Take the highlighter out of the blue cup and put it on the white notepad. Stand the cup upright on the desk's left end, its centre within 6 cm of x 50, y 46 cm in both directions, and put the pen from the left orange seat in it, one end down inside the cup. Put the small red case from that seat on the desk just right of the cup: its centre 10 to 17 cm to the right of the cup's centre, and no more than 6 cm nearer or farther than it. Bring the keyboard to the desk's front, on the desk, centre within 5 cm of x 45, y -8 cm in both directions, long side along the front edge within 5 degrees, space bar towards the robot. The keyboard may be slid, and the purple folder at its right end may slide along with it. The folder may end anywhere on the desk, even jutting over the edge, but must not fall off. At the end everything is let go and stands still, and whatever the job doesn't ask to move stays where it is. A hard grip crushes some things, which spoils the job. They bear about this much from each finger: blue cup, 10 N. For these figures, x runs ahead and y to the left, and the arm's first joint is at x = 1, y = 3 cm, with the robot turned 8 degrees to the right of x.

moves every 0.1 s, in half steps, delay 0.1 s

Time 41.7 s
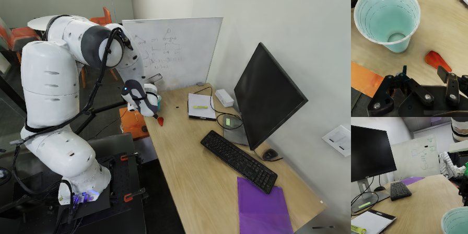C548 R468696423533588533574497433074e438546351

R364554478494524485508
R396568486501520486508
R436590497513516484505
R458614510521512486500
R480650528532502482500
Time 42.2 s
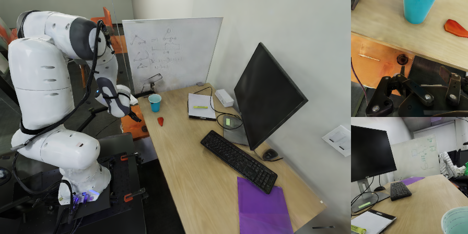C548 R444704419546584528563491423082e424547358

R492678548541496481500
R495684567538494484500
R490684579533492488500
R488668598525488492500
R487650615519484492500
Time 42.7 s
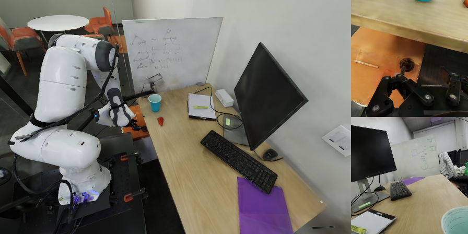C548 R445728424556570545564498423081e423567375

R482620637517472491500
R478598652517462488500
R467574653520452485500
R457560650519446482500
R436560631521446481500
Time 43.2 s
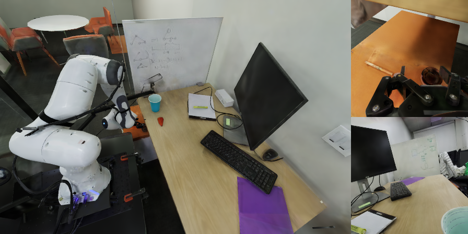C548 R442742447550559563577502437081e421588385

R419564614522448482500e431612522
R413568586520456485500e422610517
R412570568517462488500
R434558544512474494500
R460546527508484499500
